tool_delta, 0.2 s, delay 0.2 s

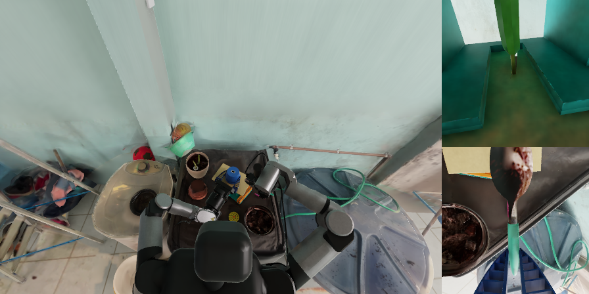R 261 864 453, 18 94 29, 51 -34 79, 13. L 83 884 568, 53 -19 82, -84 -2 54, 80. Camera 1063, 1 75 66, 100 -1 0

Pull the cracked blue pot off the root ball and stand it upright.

R459463518514483488487 L500500500500500500459
